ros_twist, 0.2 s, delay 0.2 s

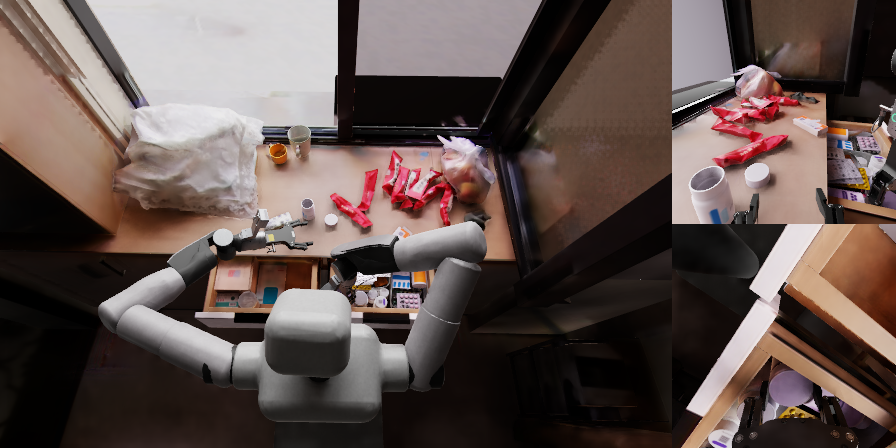R 259 -56 136, 1 0 -100, 82 58 1, 51. L 428 74 241, 28 -93 -25, -96 -29 0, 70. Camera -86 -36 1298, 46 1 -89, 2 -100 0

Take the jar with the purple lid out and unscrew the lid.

right_twist: {linear: {x: -0.012, y: 0.005, z: 0.052}, angular: {x: 0.00, y: 0.00, z: 0.00}}
right_gripper: {position: 0.010}
left_twist: {linear: {x: -0.045, y: -0.021, z: -0.005}, angular: {x: -0.01, y: -0.02, z: -0.15}}
left_gripper: {position: 0.070}
